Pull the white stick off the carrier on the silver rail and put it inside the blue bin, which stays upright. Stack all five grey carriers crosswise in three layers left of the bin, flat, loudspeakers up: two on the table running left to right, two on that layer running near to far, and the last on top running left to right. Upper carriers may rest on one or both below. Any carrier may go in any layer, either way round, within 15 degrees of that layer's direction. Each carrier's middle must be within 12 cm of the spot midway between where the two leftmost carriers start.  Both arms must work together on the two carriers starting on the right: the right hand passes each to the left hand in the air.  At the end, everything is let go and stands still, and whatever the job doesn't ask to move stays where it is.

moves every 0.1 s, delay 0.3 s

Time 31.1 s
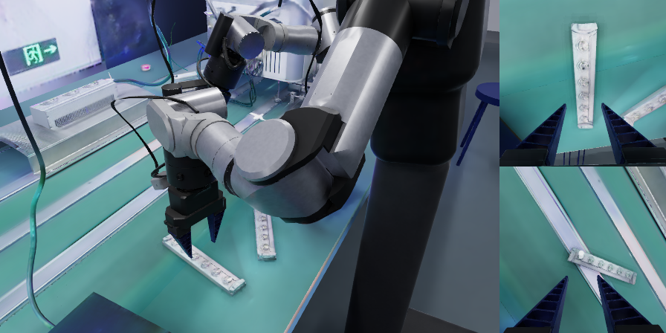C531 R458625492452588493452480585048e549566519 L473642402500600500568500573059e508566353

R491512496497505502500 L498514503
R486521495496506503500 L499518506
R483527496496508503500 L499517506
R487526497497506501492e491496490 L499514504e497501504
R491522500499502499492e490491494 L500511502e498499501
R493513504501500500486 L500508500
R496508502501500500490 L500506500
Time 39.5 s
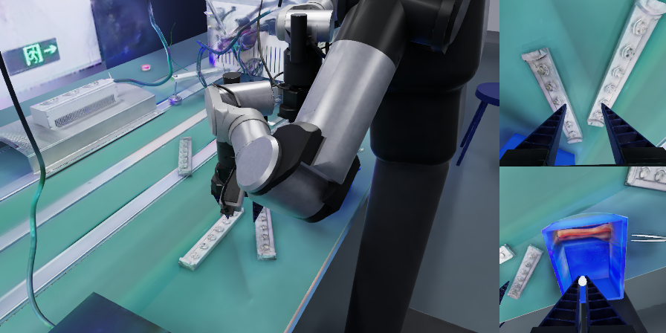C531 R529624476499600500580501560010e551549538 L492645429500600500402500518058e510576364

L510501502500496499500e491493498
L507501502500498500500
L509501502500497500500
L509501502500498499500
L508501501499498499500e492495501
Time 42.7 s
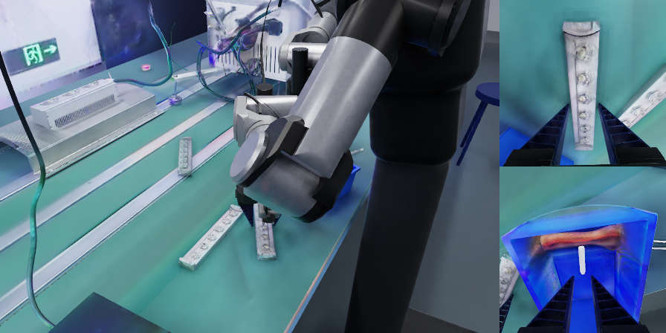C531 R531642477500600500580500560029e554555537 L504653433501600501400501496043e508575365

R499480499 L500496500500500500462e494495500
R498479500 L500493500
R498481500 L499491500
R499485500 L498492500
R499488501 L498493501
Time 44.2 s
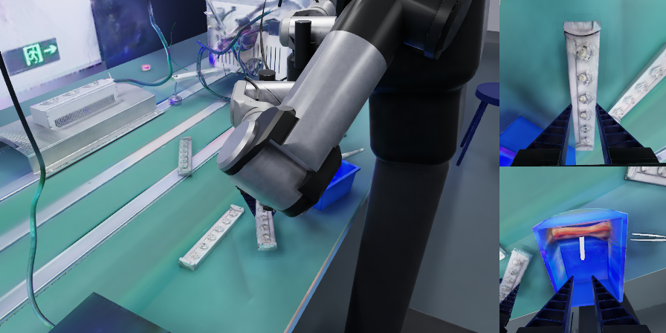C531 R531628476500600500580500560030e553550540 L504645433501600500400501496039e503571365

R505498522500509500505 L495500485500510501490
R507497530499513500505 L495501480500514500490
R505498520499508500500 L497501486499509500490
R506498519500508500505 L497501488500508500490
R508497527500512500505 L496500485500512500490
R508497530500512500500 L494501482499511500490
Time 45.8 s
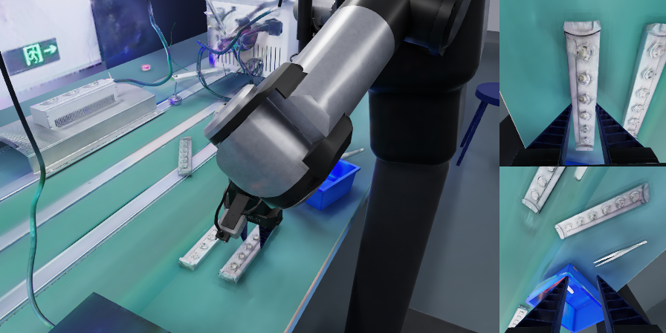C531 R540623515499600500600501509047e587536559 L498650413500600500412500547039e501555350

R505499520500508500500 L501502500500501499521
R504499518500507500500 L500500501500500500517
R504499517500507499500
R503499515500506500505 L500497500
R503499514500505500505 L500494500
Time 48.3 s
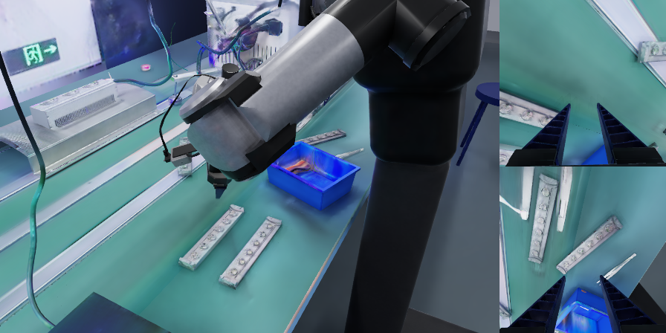C531 R545621538499600500597501477056e602524561 L474644459482595526492472596045e489562376

L484500530500516510494
L483499531501516510494
L483500530501516510495
L482500529500515511500
L484500527499514510500
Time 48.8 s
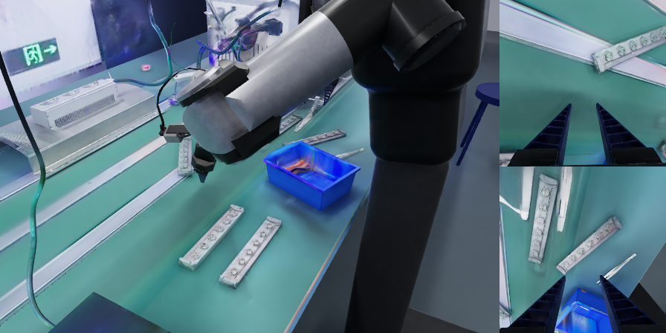C531 R545621538499600500597501477056e602524561 L466644475475590535526472592041e486562387

L485499526500513509500
L486499524500511509500e503503518
L488500521499510509500e504504517
L489499520500509507495
L488499518500508507495
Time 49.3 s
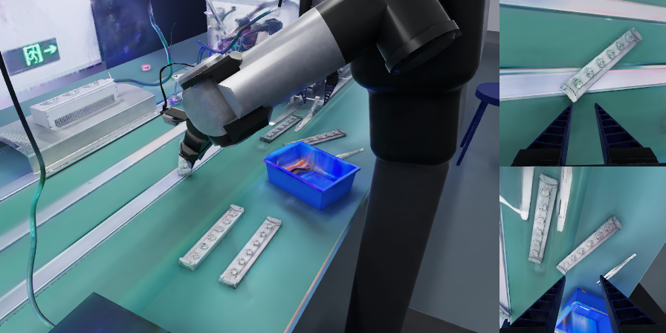C531 R545621538499600500597501477056e602524561 L458643490470585543555479581038e485561398

L491500515499507506500
L493500515499507506500
L492500513500506506500
L493500511500506505500
L496500506499503503500
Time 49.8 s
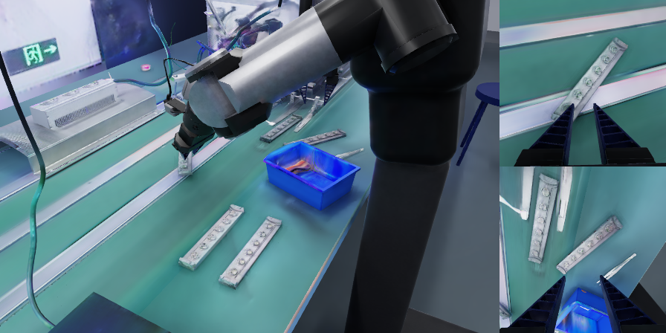C531 R545621538499600500597501477056e602524561 L453643499466582547569488571033e487561406

L496500506499502502500
L496501507500503503500
L496500505500502502500
L498500505499503502500
L497499507500503503500
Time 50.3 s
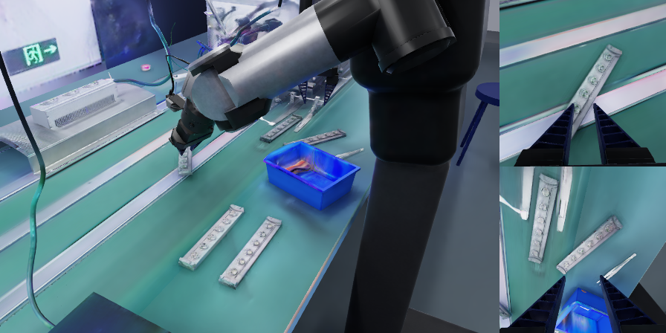C531 R545621538499600500597501477056e602524561 L450643504465579549576493565033e487560411

L498500505
L498501504499502502500
L497500505499503502500
L498500504
hold
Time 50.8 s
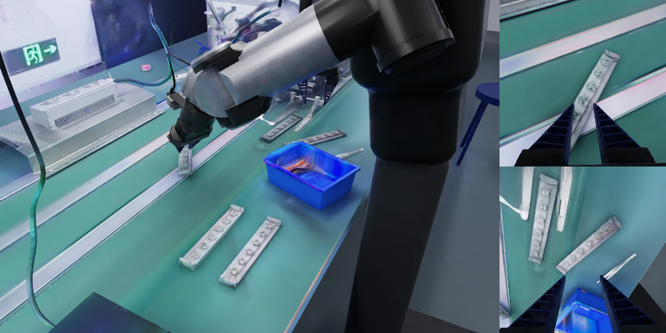C531 R545621538499600500597501477056e602524561 L449643507464578551579497562033e488560413

hold
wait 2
R501502500500502500500 L501504501498495499500
R502504501500504500500 L501509501495490497500
R504508502500508500500 L501508502497493498500
R506512503500512500500 L498507500
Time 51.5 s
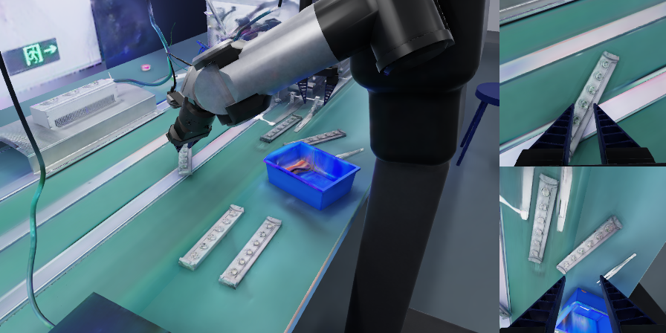C531 R545621538499600500597501477056e602524561 L448643508463578550579498561033e489560415

R509516504500515499500 L498508498
R510518504500517499500 L500508499
R510519503500518500500 L500505499
R510519503500518500500 L500504499
R510518503500516499500 L500503499500500500466
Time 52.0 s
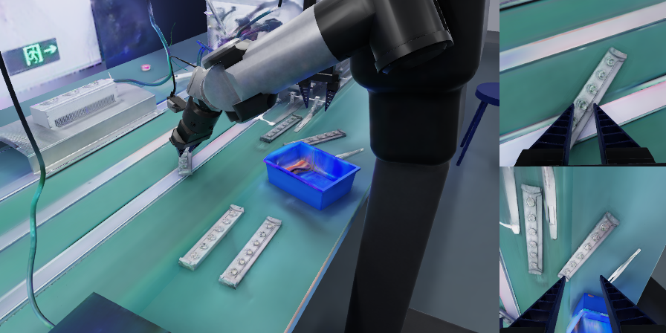C531 R547627539499600500590501457056e604526560 L448647508461581545574498567033e492561421

R509517503500515499500 L500502499500500499466
R508515502500514500500 L500501499500500499481
R508514502500513500500 L500501498500500500485
R507512501500512499500 L500490498500500500485
R506511501500510499500 L500482499499500500485
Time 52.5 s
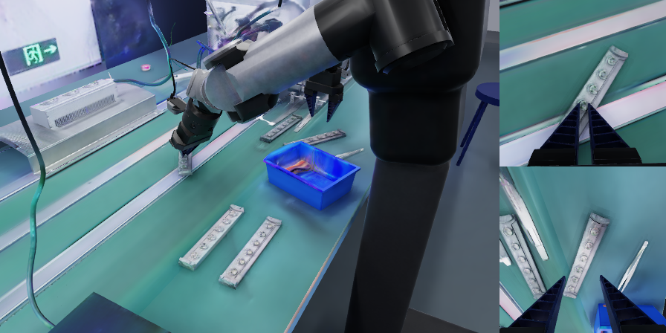C531 R551636540499600500573501432056e606529560 L448648508462581545574498567015e492561421

R504507501500505500500 L499483502
R503505501500504500500 L500484504
R502505502500505500500 L498485500
R503505501500504500500 L498484502
R503504501501503500500 L499487502
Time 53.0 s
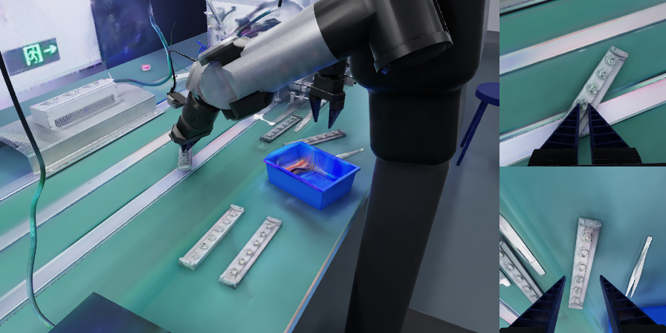C531 R553641541500600500561500420056e608531559 L449643508462581544575499567015e490559419

R502503500500502500500 L499489502
R503504499500504500500 L498493502
R504506500500506499500 L498496502
R503505500500504499500 L499497501
R503504501500503500500 L499497501
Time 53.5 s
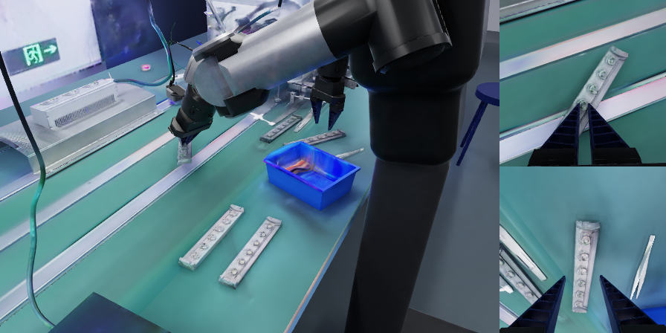C531 R554642541499600501555501416056e608532559 L449638508462581544575499567015e488557418

R503505501500504500500 L498497501
R503503501e504505498 L498498500
hold
hold
hold
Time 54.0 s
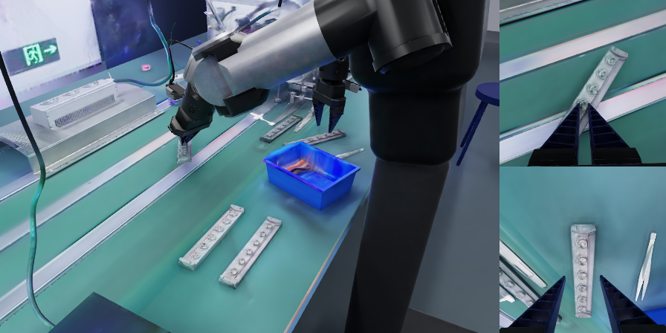C531 R555645541500600500548500412056e609533559 L449638508462581544574499567015e488557418

hold
R500507500 L503500492500498500490
R501514499 L505501484500495499490
R503513499 L510503474499494499490
R502509500 L513502468499493499490
R501507501 L515503466499492499490
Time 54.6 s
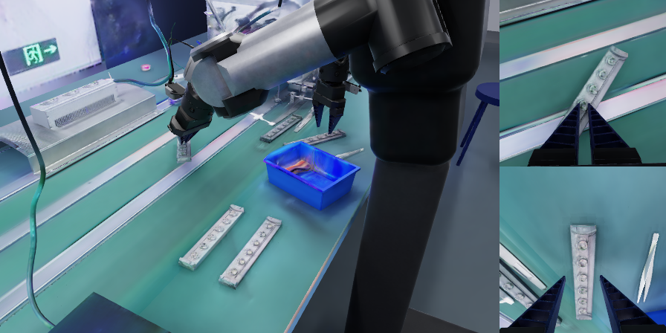C531 R555646542499600501548501412056e609535559 L449637506460581543573499569015e487557415

R501505500 L510502481499496499490
R502503500 L510501481499496499490
R501503500 L510501471500493499490
R501505500 L513504465499492499490
R501504500 L511502477499495499490
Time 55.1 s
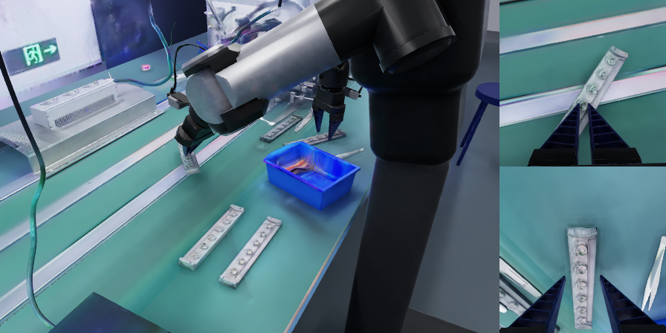C531 R555650541500600501548501412056e609538558 L453638492456582537564499577015e485559404

R502503500 L511501478499495499490e505509483
R502503500 L511501470500492500490e507510478
R502503500 L514504464499491499490
R501503501 L511502476499495499490
R501502501500501500492 L510502477500495500490
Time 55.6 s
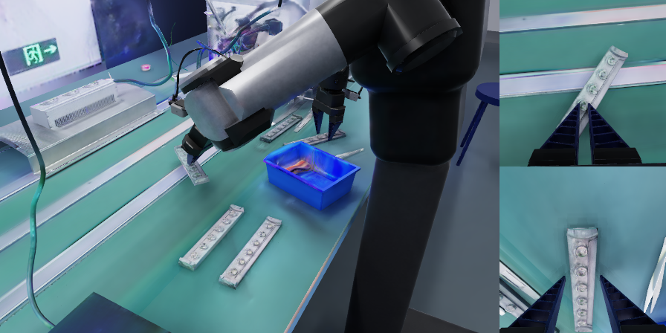C531 R555651541500600501548501412056e609539558 L458638478452583530553499585015e486562395

R501501500500501500492 L511502470500492501490
R501501500500500500495 L514504463499491500490
L512503476499495499490
R501501500500500500460 L511503476499495499490
R501501500500500500460 L512502470499493500490
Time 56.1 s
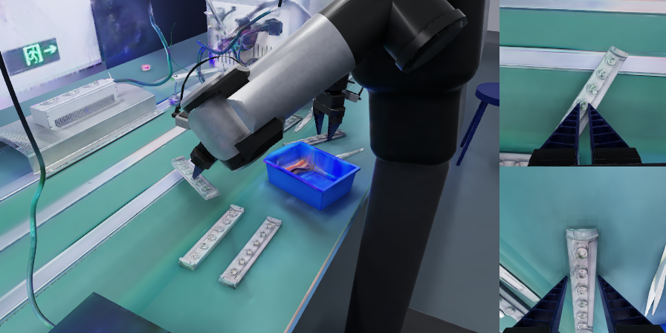C531 R555652542499600501548501412049e609539558 L462638463448582523540500592015e489564384

R500501500500500500463 L514503463499491500490e514508477
R500501500500500500463 L511503476500495500490e512507483
R500501500500500500463 L510502475500494500490
L511501470500492501490
L514503464499492500490
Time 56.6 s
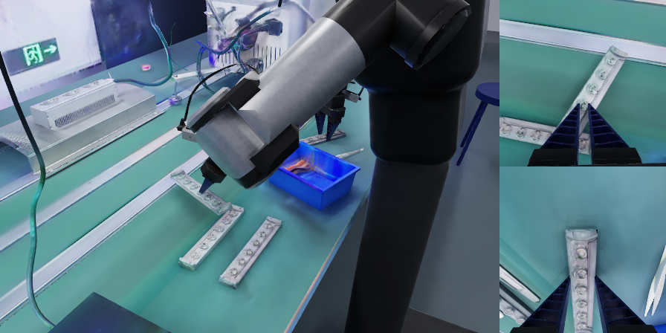C531 R555652541499600501548501412039e609540558 L468639448446582516529501596015e492566375

L512503475499495500490
R500496500 L511502475499494501490
R500491500 L513502470500492501490
R500488500 L515504463499492500490
R498491500 L511503474499495500490
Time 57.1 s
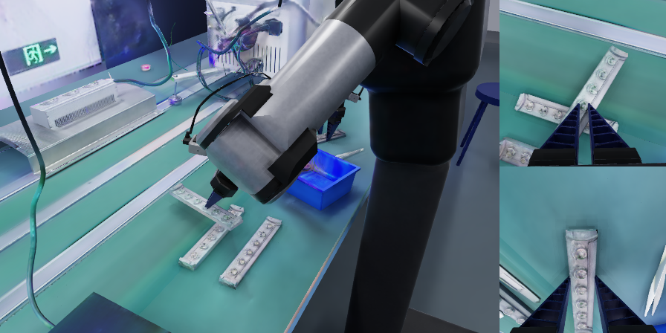C531 R555652541499600501548501412039e609539558 L472639435442581509516501599015e497566366

R497491500 L511503475499495500490
R498488501 L512502469500493501490
R497486501 L515503462499491501490e521499477
R497490501 L512503474499494501490e517501484
R497495500 L511505475500494501490
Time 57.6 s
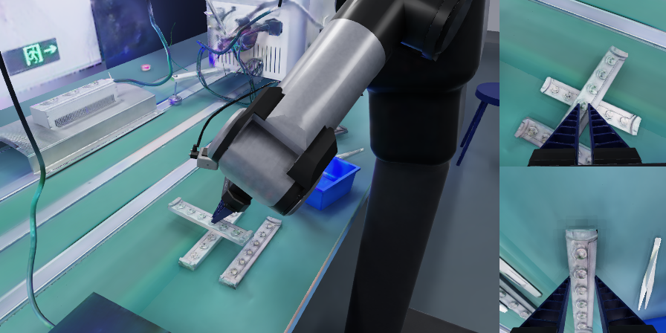C531 R556648541500600500548500412039e609536558 L476639420440580502503500600015e502565358

R498498501 L511507470500493502490
R498499500 L513509473499494500490
R498499501 L508512485
R498498501 L504515492
R498499501 L503513494e511505497
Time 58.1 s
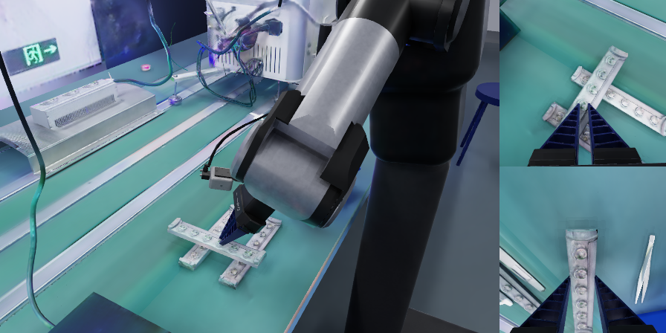C531 R556645541500600500548500412039e610534559 L482641406437578494490500600015e509564350

L503508497e510506498
L502503499500499500515
L501502499500499500515
L501502499500499500512
L502502499
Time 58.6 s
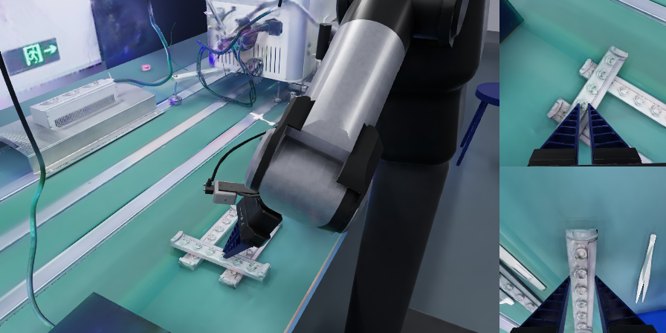C531 R556645541500600501548501412039e610534559 L483646403438578493489500599016e513565348

L503492500
L503485499
L501487500
L501490500
L500489499
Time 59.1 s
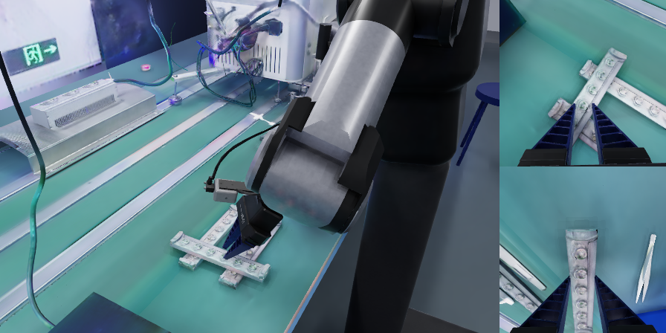C531 R556645542500600501548501412039e610534559 L483644403437578492488500599029e513565348

L500490500e505498495
L500492500e506500496
L502494499
L501493499
L501493499
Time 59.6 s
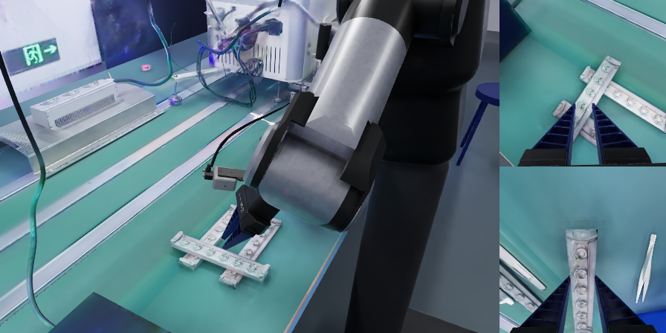C531 R556645542500600501548501412039e610534559 L483638403437577492488500599029e513563347

L501494499
L501497500
Le505501498
Le505501498
L501501499
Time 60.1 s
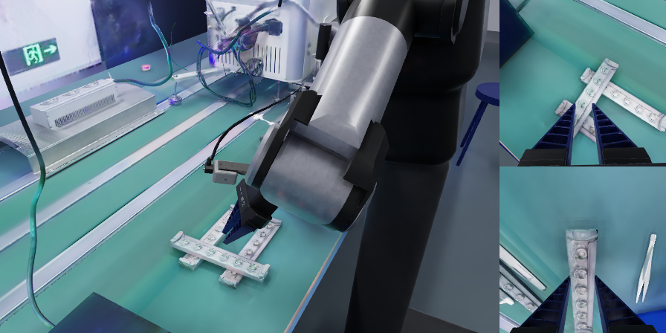C531 R556645542500600501548501412039e610534559 L483635403437578492488500599029e513563346

L501501500
hold
hold
hold
hold
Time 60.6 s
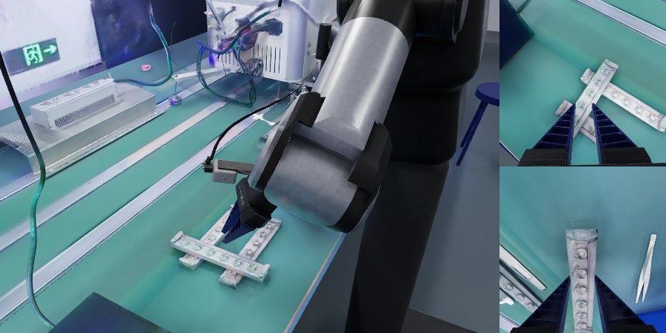C531 R556645542500600501548501412039e609534559 L483634403437578492488500599029e514563346

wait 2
R496497496 L500496504501500498506
R492494492 L500491508502499496506
R483489483500499500490 L496480516504497495517
R477486479500498500490 L496475522506496493514
R478487481 L495477522506497495508
R480488482500498501490 L495482523505496495511
R479486479 L497485526506495493510
R474484476500497501490 L494484530507495492505
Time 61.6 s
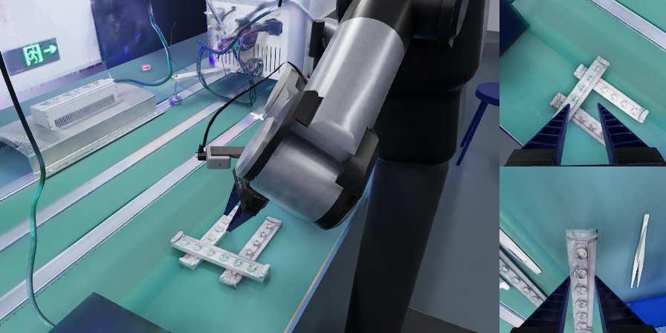C531 R549641535500600501549501413039e605537559 L484628408447585494483497599047e510563349

R482489484 L494488520504497495500
R482491483 L494493522504496496500
R479491480500499499490 L497498529505495492500
R474489475 L496498535505495491500
R484493487500499500490e485513494 L495498522503496495500e482493517
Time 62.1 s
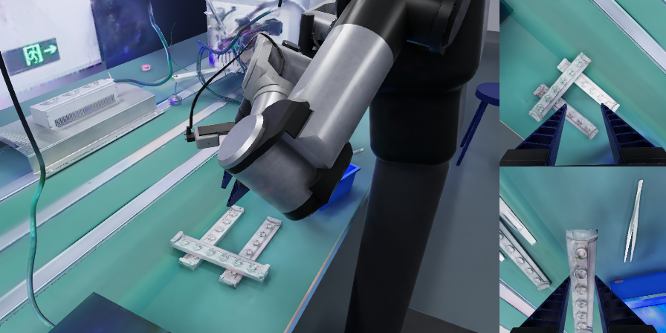C531 R539635526500600501551501414039e596542558 L484622420459591498476491597057e503566358

R484497485500498500490e485515492 L495498522503495495500e482491517
R479498481 L497500529503495491500
R477497479500498501490 L496500531504495492500
R478499481 L495500531504494492500
R476501478500498500490 L497500534504494490500e484490524
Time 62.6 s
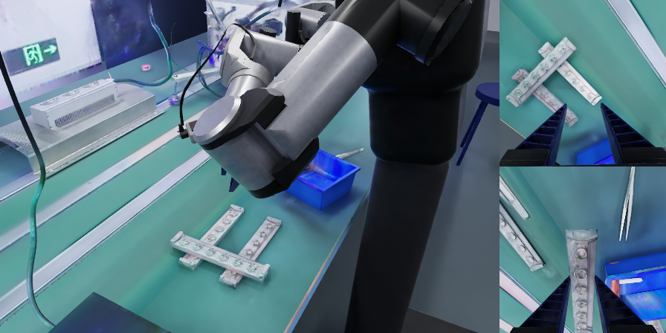C531 R528631516500600500553500416039e585549555 L484622434473596501466490594057e495565369

R483500485 L496498524503495494500e482483514
R485500488 L494499519502496495500
R482501484501499499490 L498501525502495492500
R479501480 L497500530503494492500
R481501484501499500490 L496499528502495492500e488487520
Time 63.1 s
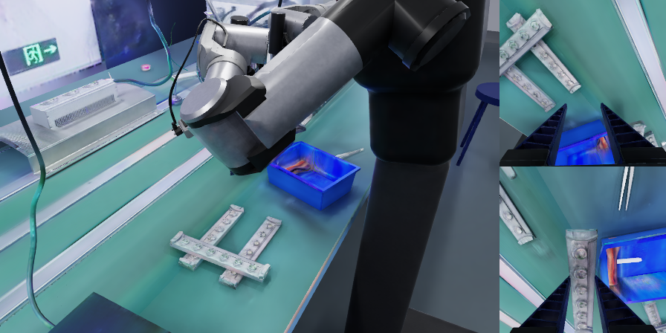C531 R517630505499600500556500417039e572553549 L483623449488599506456490589057e489563380

R483501486 L496499524502496493500e487483517
R484501487500499500490 L494500520501496495500
R487501489 L498501518501496494500
R488500489 L499500518501497495500
R489501490501499500490 L497499516501497496500e494490513
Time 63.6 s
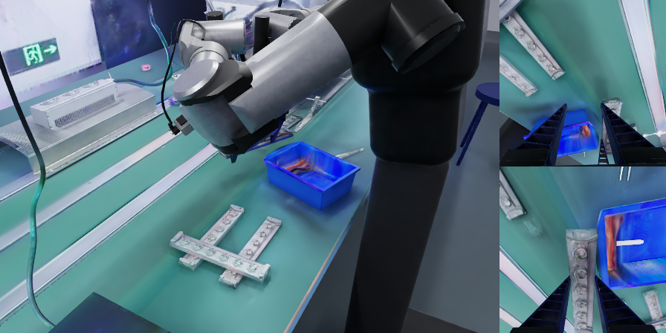C531 R508630496500600500558500418039e561556542 L482623462502600509448493585057e485560390

R490501491 L498499516501497496500e494489511
R495501496 L496500507
R495501497 L498500507500498498500
R494501496 L499500508501498497500
R495500496500499500490 L499499508
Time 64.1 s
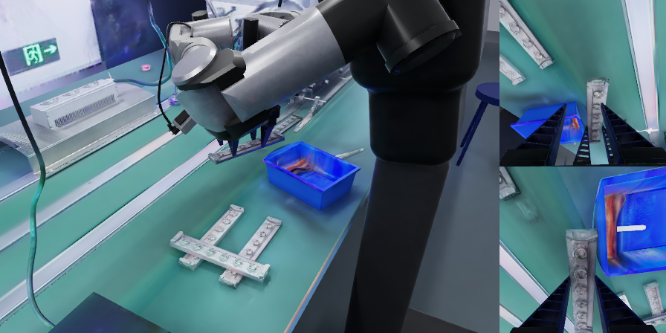C531 R502630491500600500559500419039e554556536 L482623470510599511443497582057e483558397

R496501497 L498498507501499498500e496493505
R496501496 L499498508e496492506
R496500496 L496500505500499499500
R496501497 L498500506500498498500
R496501496 L499500507
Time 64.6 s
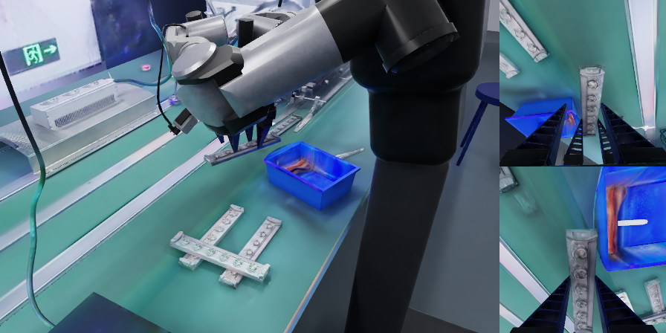C531 R499630489500600500559500419039e552556534 L483623473515598512442499581057e483557400

R498501497e495495499 L499499505
Re497495501 L499499502
R500501502 L498499501
R500501502 L499499501
R501500501 L499499501
